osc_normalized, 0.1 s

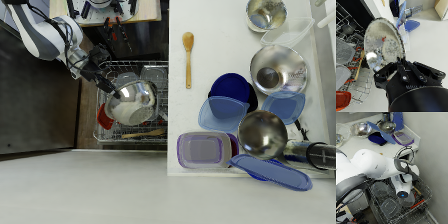R 663 126 85, 68 65 -35, 40 7 91, 12. Camera 859 327 752, -15 2 -99, 9 100 0

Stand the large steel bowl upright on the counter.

[-0.041, 0.006, 0.073, 0.002, 0.100, 0.037, 1.00]
